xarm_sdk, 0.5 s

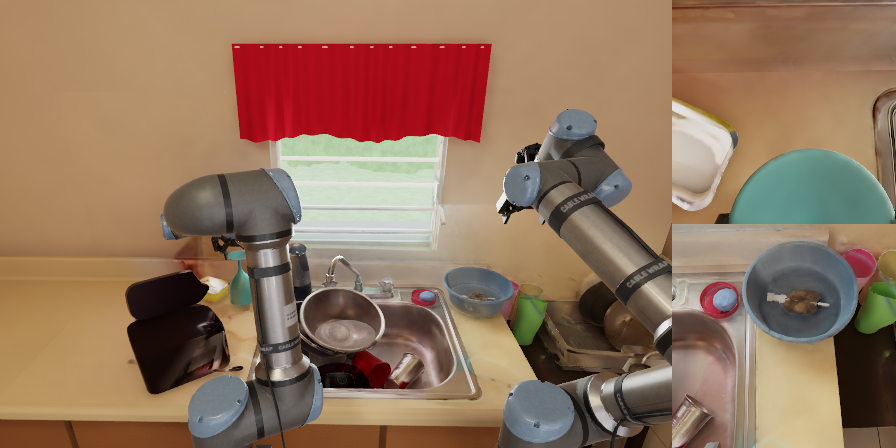R 367 -375 450, 50 -1 -87, -3 -100 0, 87. L 658 420 188, 34 0 -94, 0 -100 0, 77. Camera -640 66 875, 92 2 -40, 2 -100 0
right.set_servo_cartesian([366.9, -374.8, 449.9, -179.7, -30.0, -1.7])
right.set_gripper_position(846)
left.set_servo_cartesian([658.5, 420.0, 187.7, 180.0, -19.8, 0.1])
left.set_gripper_position(743)

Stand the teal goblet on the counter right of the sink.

right.set_servo_cartesian([345.9, -424.0, 520.6, -180.3, -31.3, -11.7])
right.set_gripper_position(847)
left.set_servo_cartesian([587.9, 354.0, 279.0, 180.0, -19.8, -4.9])
left.set_gripper_position(357)
